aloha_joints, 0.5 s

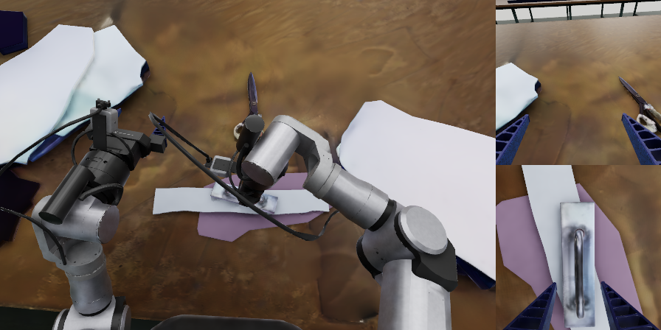R joints -78 -35 54 -82 -76 87 -106, 427 -22 81, 5 26 -97, 97 -22 -1, 51. L joints -24 12 12 -128 16 70 93, 541 226 249, 96 -13 -26, -14 -99 -3, 103. Camera 165 -38 840, 41 2 -91, 4 -100 0
[-0.419, 0.213, 0.214, -2.238, 0.285, 1.215, 1.616, 1.00, -1.355, -0.606, 0.934, -1.439, -1.327, 1.513, -1.856, 0.49]

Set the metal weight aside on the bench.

[-0.419, 0.213, 0.214, -2.238, 0.285, 1.215, 1.616, 1.00, -1.336, -0.575, 0.957, -1.406, -1.298, 1.476, -1.871, 0.49]
